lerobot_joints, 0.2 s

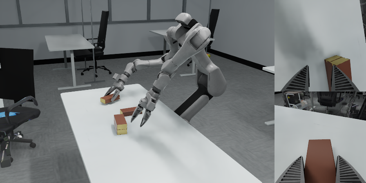R joints -77 -31 21 -110 13 -32 38, 483 -359 37, 71 31 -63, 41 -91 1, 86. L joints -70 60 164 -139 158 -42 -1, 448 223 83, 46 -15 -87, 83 -27 49, 59. Camera 983 1685 861, -32 -88 -34, -94 35 0
{"right_j1.pos": -77.5, "right_j2.pos": -30.5, "right_j3.pos": 20.9, "right_j4.pos": -109.9, "right_j5.pos": 12.7, "right_j6.pos": -32.3, "right_j7.pos": 37.8, "right_grip.pos": 72, "left_j1.pos": -70.4, "left_j2.pos": 59.7, "left_j3.pos": 164.1, "left_j4.pos": -138.5, "left_j5.pos": 158.0, "left_j6.pos": -41.5, "left_j7.pos": -1.1, "left_grip.pos": 49}

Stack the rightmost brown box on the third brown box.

{"right_j1.pos": -79.5, "right_j2.pos": -29.9, "right_j3.pos": 23.0, "right_j4.pos": -119.1, "right_j5.pos": 14.4, "right_j6.pos": -40.2, "right_j7.pos": 36.5, "right_grip.pos": 46, "left_j1.pos": -70.4, "left_j2.pos": 59.7, "left_j3.pos": 164.1, "left_j4.pos": -138.5, "left_j5.pos": 158.0, "left_j6.pos": -41.5, "left_j7.pos": -1.1, "left_grip.pos": 50}
